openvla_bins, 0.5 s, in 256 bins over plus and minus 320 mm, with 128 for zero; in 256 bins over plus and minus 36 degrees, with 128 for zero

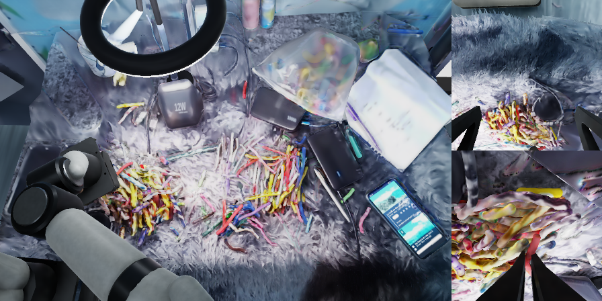R -223 49 662, 13 16 98, -44 -87 20, 5. L -228 200 502, 7 36 93, -100 -4 9, 89. Camera 683, -5 -39 -92

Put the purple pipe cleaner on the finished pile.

128 128 128 128 128 128 57 128 128 128 128 128 128 253
